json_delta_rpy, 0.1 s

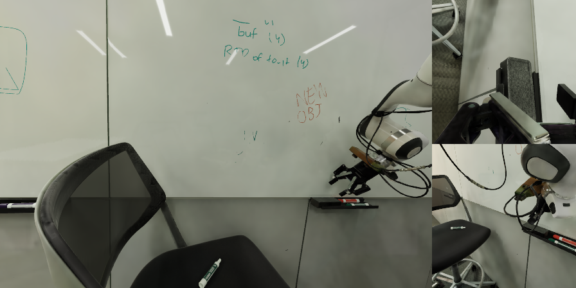R 618 -227 107, 45 49 -75, 89 -16 43, 65. Camera 109 550 369, 93 -34 -13, -33 -94 7

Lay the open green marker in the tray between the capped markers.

{"arm": {"position": {"x": -0.1, "y": 0.4, "z": 0.5}, "grip": 0.72}}
